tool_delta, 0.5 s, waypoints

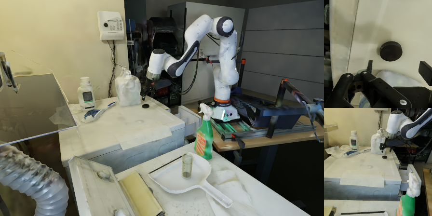R -104 409 1139, -25 94 24, -67 1 -74, 80. Camera 482, 0 39 92, 100 1 0

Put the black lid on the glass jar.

R498503563500500500496
